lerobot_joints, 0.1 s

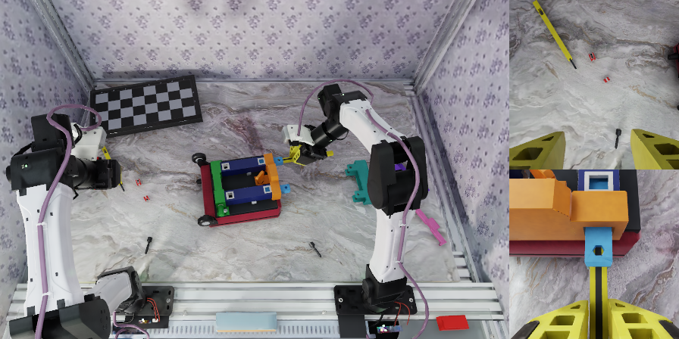R joints 12 118 95 -65 -39 -87, 368 -115 102, -11 62 -78, 98 17 0, 12. L joints 13 62 77 -77 6 11, 226 340 255, 47 1 -88, 2 -100 0, 42. Camera -170 -2 953, 50 0 -86, 0 -100 0
{"right_j1.pos": 12.4, "right_j2.pos": 118.2, "right_j3.pos": 94.9, "right_j4.pos": -64.8, "right_j5.pos": -39.4, "right_j6.pos": -87.0, "right_grip.pos": 12, "left_j1.pos": 12.6, "left_j2.pos": 62.0, "left_j3.pos": 76.7, "left_j4.pos": -77.1, "left_j5.pos": 6.5, "left_j6.pos": 11.3, "left_grip.pos": 45}

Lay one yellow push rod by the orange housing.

{"right_j1.pos": 14.2, "right_j2.pos": 118.2, "right_j3.pos": 94.8, "right_j4.pos": -63.2, "right_j5.pos": -38.9, "right_j6.pos": -84.3, "right_grip.pos": 0, "left_j1.pos": 12.6, "left_j2.pos": 62.0, "left_j3.pos": 76.7, "left_j4.pos": -77.1, "left_j5.pos": 6.5, "left_j6.pos": 11.3, "left_grip.pos": 45}
